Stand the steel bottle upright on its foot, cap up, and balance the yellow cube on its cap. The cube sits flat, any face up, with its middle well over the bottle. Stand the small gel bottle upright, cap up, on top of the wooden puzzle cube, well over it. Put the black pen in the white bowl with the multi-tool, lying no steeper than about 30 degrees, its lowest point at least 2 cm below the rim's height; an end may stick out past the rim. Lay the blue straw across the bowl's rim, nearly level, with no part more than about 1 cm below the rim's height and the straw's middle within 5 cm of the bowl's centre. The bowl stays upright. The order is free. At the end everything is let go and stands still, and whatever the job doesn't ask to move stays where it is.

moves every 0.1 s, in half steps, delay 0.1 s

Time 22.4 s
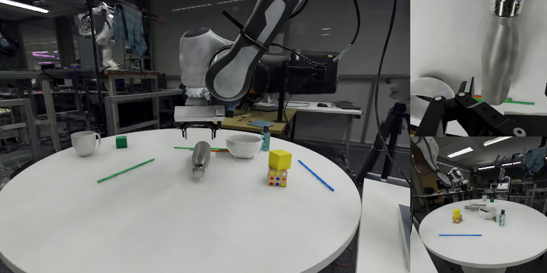C515 R499549435502590544400501504087e580427354

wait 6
R499524512
R501546524
R500572538
R498594548
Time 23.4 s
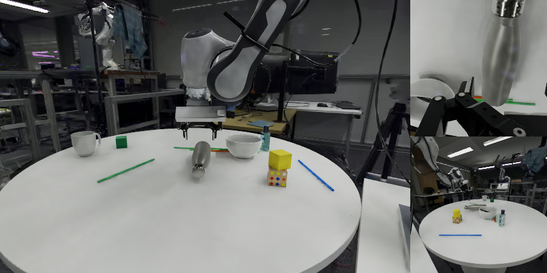C515 R500550436502590543400500505087e580428354

R494596548
R488600550
R482600551
R478576543
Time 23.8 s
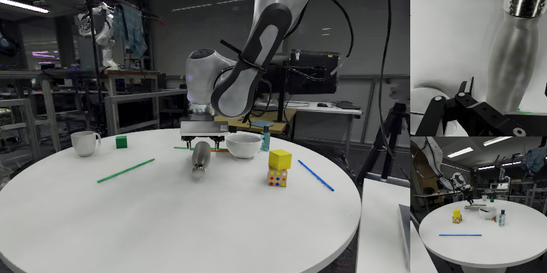C515 R502562441502590544400500505087e574433358

R476564537
R477552531
R479542525
R481538523
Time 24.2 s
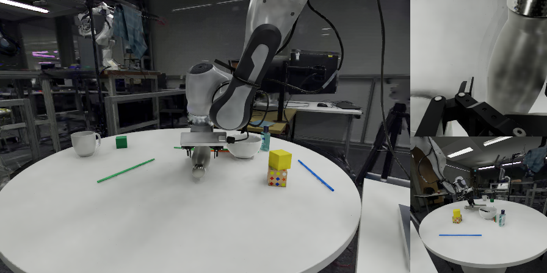C515 R501570445503590544400500505087e569439360

R483532521
R483528519
R483524515
R483520513
